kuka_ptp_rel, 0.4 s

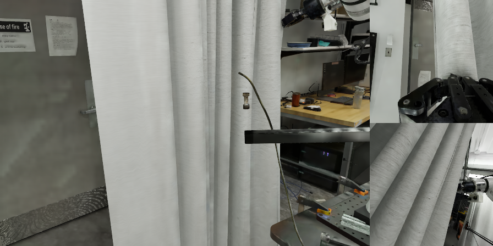R joints 27 -52 -27 -149 13 158 -39, 490 13 579, 78 39 -49, -45 89 0, 6. Camera -302 865 548, 83 -47 -30, -50 -87 0

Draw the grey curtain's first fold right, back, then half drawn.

PTP_REL {A1 -1.77, A2 1.20, A3 -3.06, A4 1.56, A5 -1.42, A6 0.65, A7 -0.12}
GRIP(0.0)
